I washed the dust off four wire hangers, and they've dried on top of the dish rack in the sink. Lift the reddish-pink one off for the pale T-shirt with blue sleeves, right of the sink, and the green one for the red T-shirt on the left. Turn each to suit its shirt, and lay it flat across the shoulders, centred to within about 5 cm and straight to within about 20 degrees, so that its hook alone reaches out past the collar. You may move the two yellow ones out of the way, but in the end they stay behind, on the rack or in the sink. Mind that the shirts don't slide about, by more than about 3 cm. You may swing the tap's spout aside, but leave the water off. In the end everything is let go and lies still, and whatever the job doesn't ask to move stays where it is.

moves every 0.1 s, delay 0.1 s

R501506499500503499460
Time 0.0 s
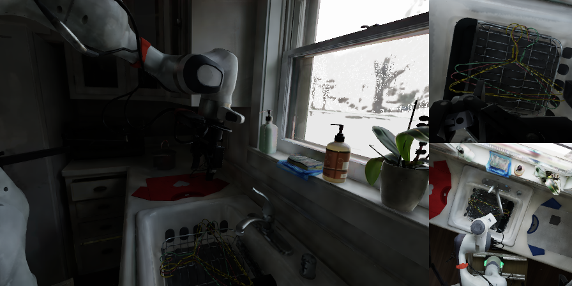C513 R496563395485599496451496587088e416476322

R502511499499505498460
R506528498498514495460
R509542496498521492460
R511559493497530489460
R512570491496535487460
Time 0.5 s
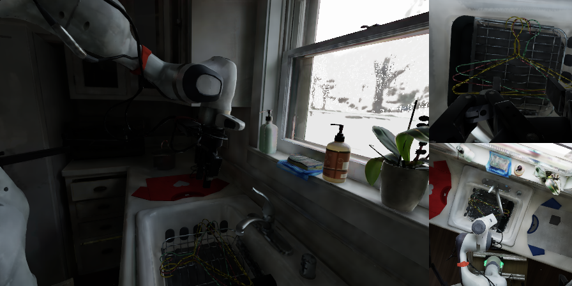C513 R498570395488599497463498593051e416476323

R512574489497539486469
R511574489498541487478
R511570490499543487488
R511566490500543488500
R511561492502543488500
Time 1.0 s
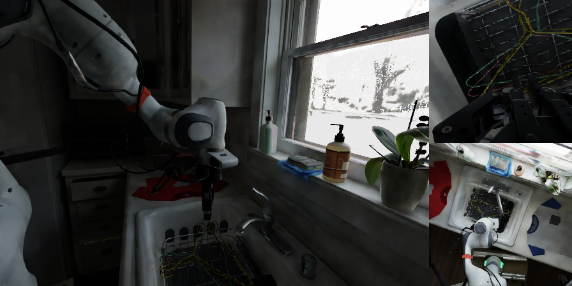C513 R502596393502600497512503599014e420476327

R510557493503543489500
R510554494504539491500
R510553494504536492500
R509548496504527494500
R508545497503519496500
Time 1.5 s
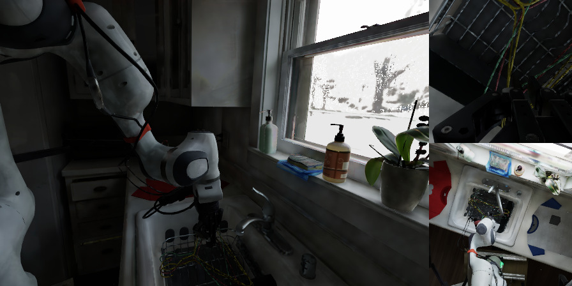C513 R506619390514599496560495580014e431478333

R506534499502511498500
R505524499502506499500
R505513500501504499500
R506505500
R506500501
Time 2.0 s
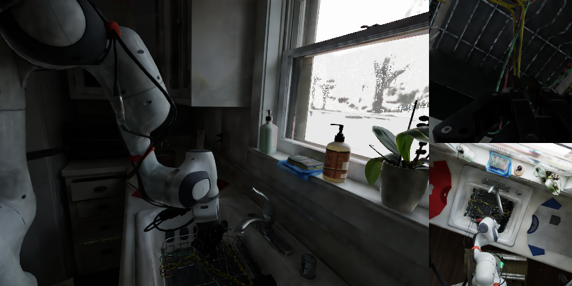C513 R506629390514599496567493574014e440481337

R506499501
R506499501
R505499501
R504499500
R503500500
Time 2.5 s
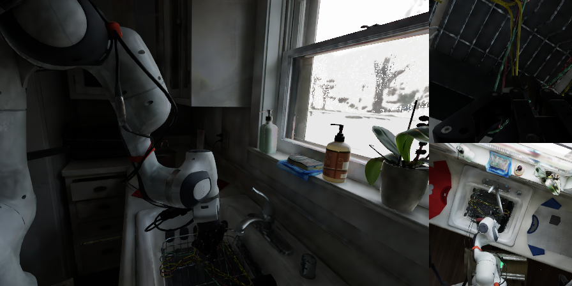C513 R507628390515599496567493574014e440481337

R502501500
hold
hold
hold
hold
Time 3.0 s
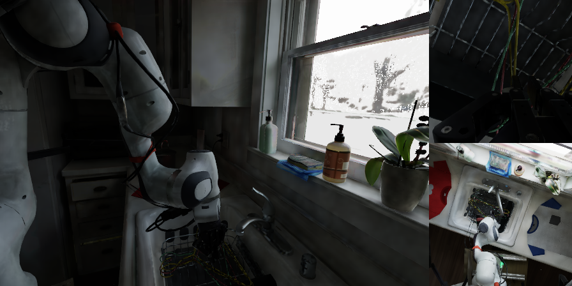C513 R508629390515599496568492573014e441482337

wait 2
R497503500501499501500
R495506501502499503500
R495510500502500503500
R494512500502499503500
R495513501501499503500
R495511501501499503500
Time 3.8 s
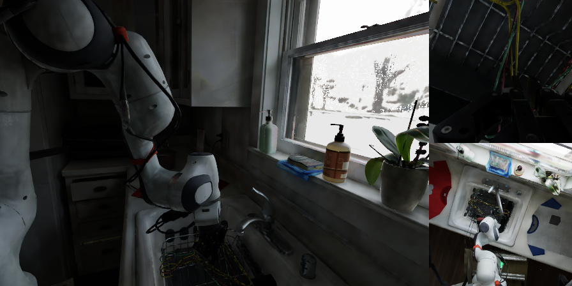C513 R507631390514599497568492573014e443482338

R497510500
R499509500
R500508500
R501506500
R501505500
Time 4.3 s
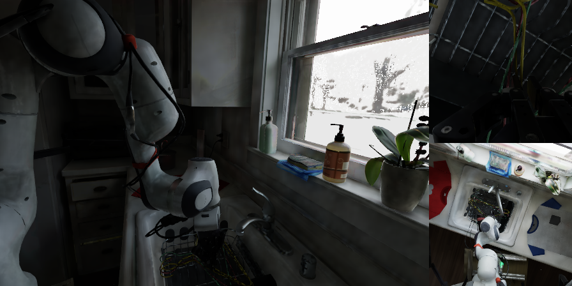C513 R506635390512599498569493572014e445484339

R501503501
hold
hold
hold
hold
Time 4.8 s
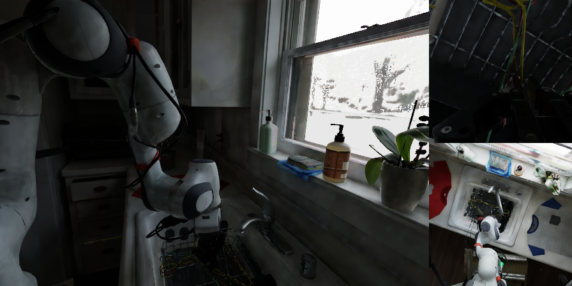C513 R507636390512599498569493572014e446484339

hold
R500500500500498500485
R500500500500498500485
R499500500500499500488
hold
hold
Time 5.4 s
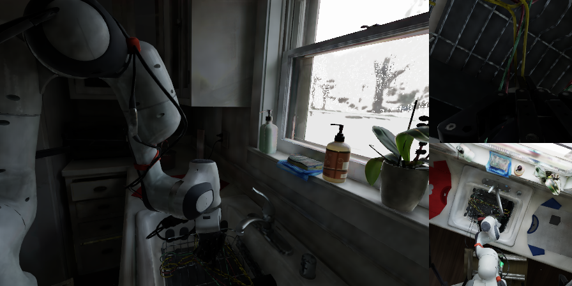C513 R507635390512599498568493573004e446484339

hold
R499496500
R499492500
R499479500
R499466500
R498452499
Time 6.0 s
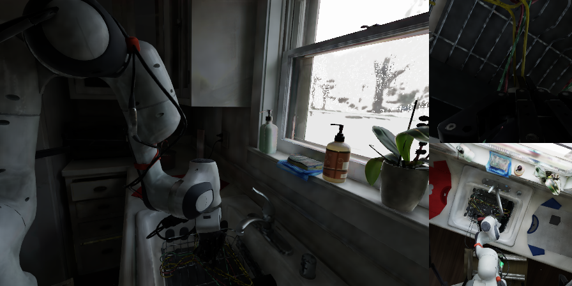C513 R507634391512599499567492574004e445484339

R497442496
R496447494
R495456492
R494472491
R492485491
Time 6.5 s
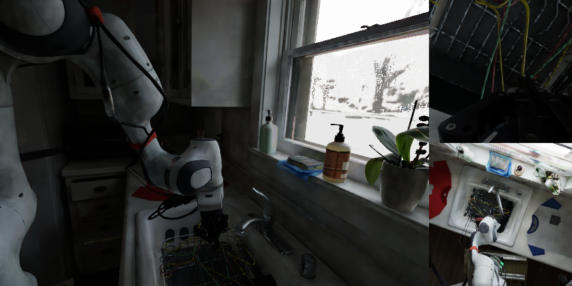C513 R509619392514599500567491574004e434479334

R492493491
R491497492
R491497492
R492497492
R494496493
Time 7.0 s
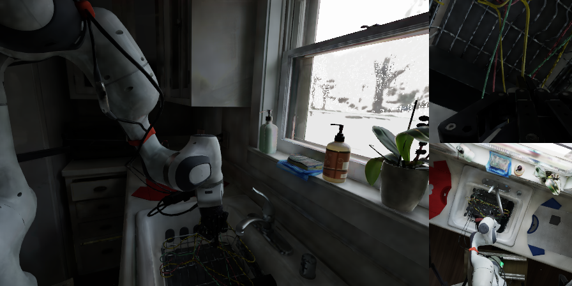C513 R508617391512599499567492574004e432478333

R496495494
R498496496
R499498498
hold
hold
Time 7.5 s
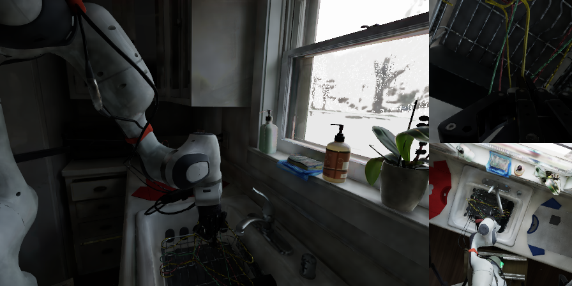C513 R507616390512599498568493573004e430478332

R501502501
R501501502
R501501502
R501501502
R501501502
R501501502
R501501502
R501501502
R501501502
R501501502
R501501502
R501501502
R501501502
R502500502
R502500502
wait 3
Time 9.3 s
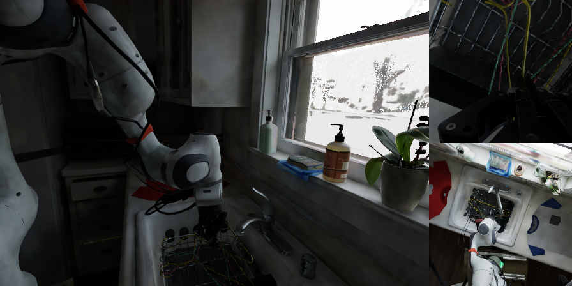C513 R507616390512599498568493573004e430478333

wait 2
R494499501
R488499502
R470497506500501501496
R454496509
R433493514500504502496
R420489515500506502496
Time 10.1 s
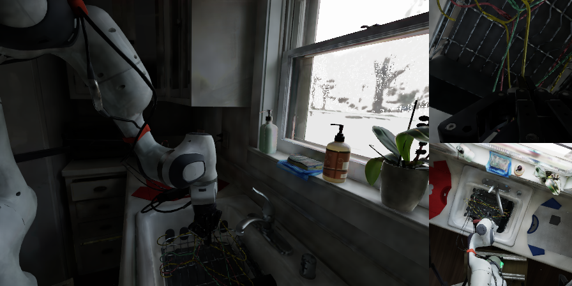C513 R498617395510600499568494574004e427478333

R417487522500509502496
R420486526500511502496
R432488536500516502496
R443492544500520503496
R443494545500524503496
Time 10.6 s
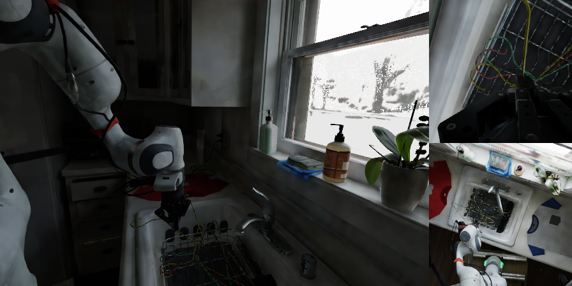C513 R470614411506600500576495564004e417476332

R439496546500527504496
R432499537500527505496
R427500528500526505496
R435507518499523504496
R445512511499520503496
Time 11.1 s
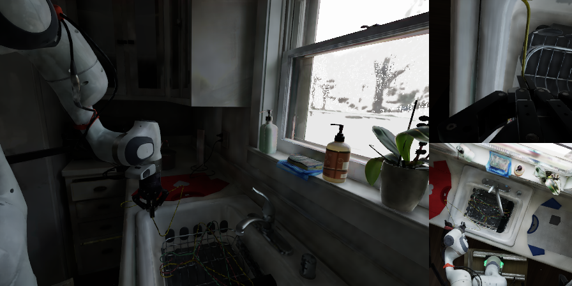C513 R445613426501600501592498539004e416477336

R465518505499515502496
R481523503499510502496
R494522502500506501496
R500521501500504500496
R502518501500503499496
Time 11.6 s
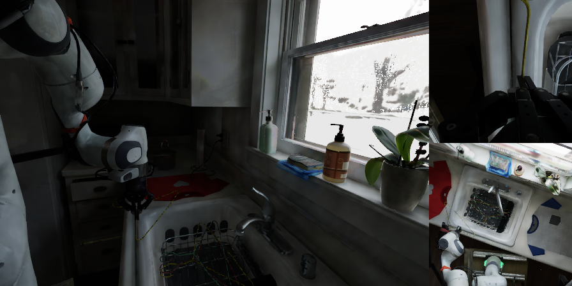C513 R435619427498600500596502529004e417478339

R504514500
R505511501
R506509501
R506507501
R506504501
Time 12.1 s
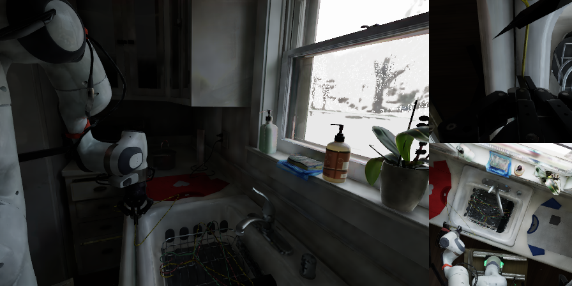C513 R435623427498600499596502528004e421479342

R506503501
R506501501
R506501501
R506501501
R505501500
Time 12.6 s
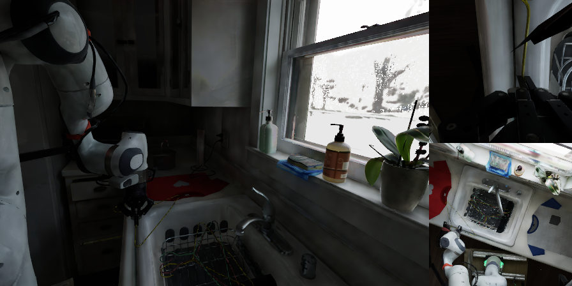C513 R435624427499600499596501527004e422479343

R503501500
R501501499
hold
hold
hold
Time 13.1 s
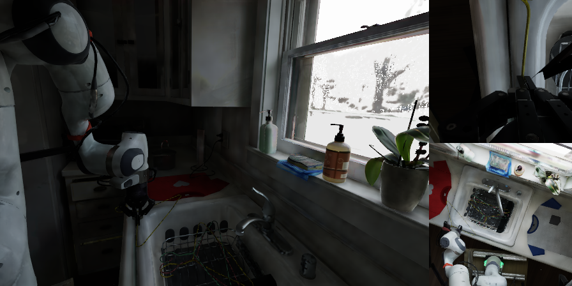C513 R436624427499600500596501526004e422479343

R500500499500500500520
R500500499500500500520
R500499499500500500518
R500499499500500500509
R500494498
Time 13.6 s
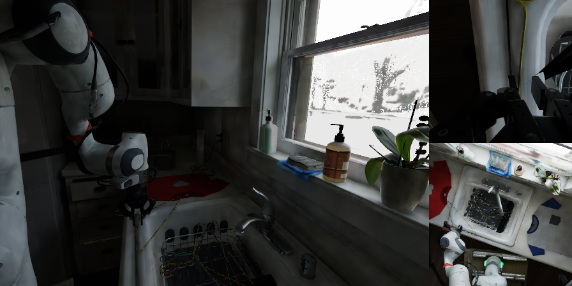C513 R436624427499600500596501526024e422479343

R500489498
R507481495500493499500
R513473492500487499500
R524475484499476498500
R533480478498469497500
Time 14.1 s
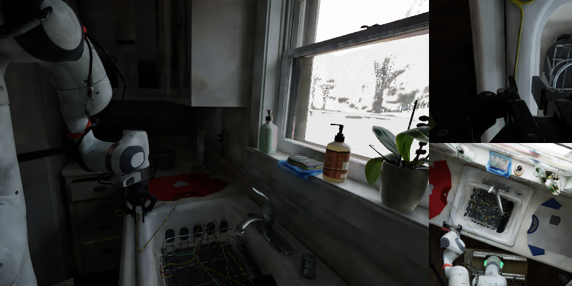C513 R438621428500600501594500533024e421478341

R541487473497463496500
R545493471496459496500
R548496471495457496500
R551497473494456496500
R552499474494455496500
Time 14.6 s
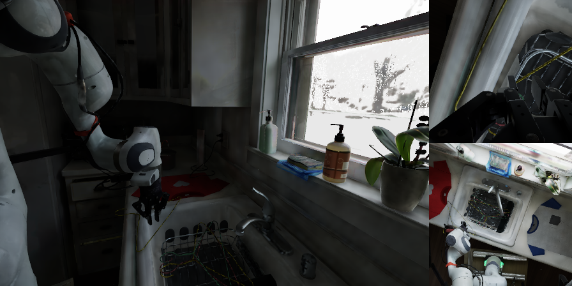C513 R454618421505600501570496571024e419477336

R552502476494455497500
R550509477493455497500
R548516479493456498500
R543528483494460499500
R539536487495463500500
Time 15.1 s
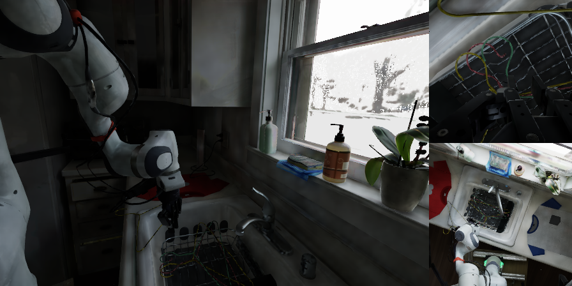C513 R474619411512599497523500597024e424478337

R529540492496473501500
R521541497497481501500
R513532502498488501500
R509524505499493501500
R506513506499496501500
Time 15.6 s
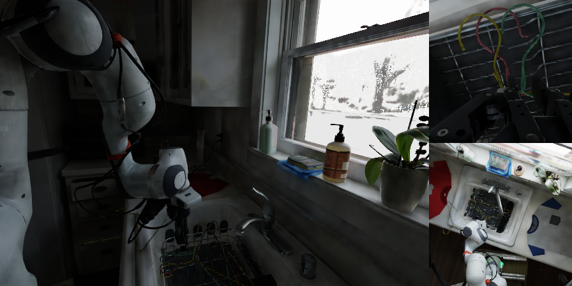C513 R483632406513599497496504600024e437481342

R505506506
R504501506
R504499504
R504499504
R503500503
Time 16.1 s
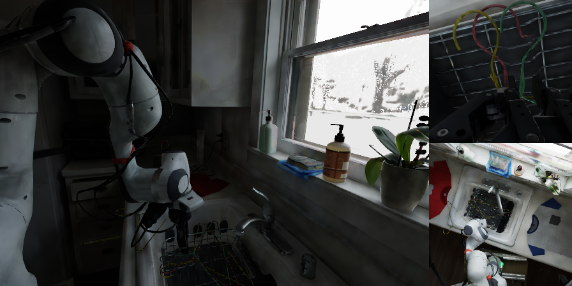C513 R483635407512599497494504600024e440483344

R503500502
hold
hold
hold
hold
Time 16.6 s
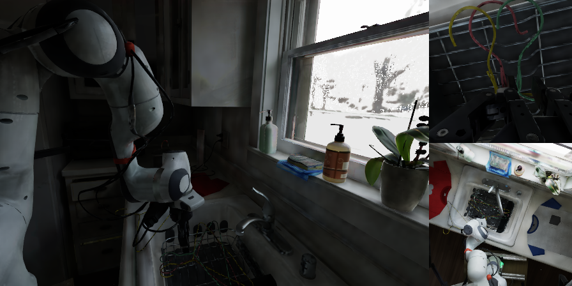C513 R484635408513599497493504600024e441483344

hold
hold
hold
hold
R500502499
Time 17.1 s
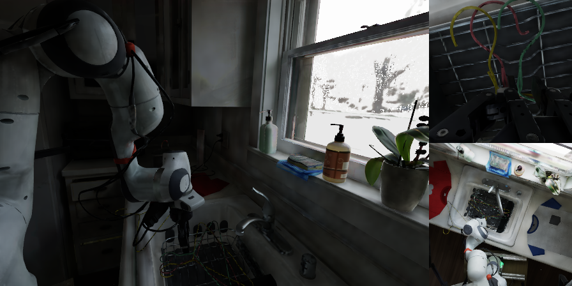C513 R484635408513599496493505600024e441484344

R500505499
R500508499
R500511500
R500511502
R500512503
R499512504502502500500
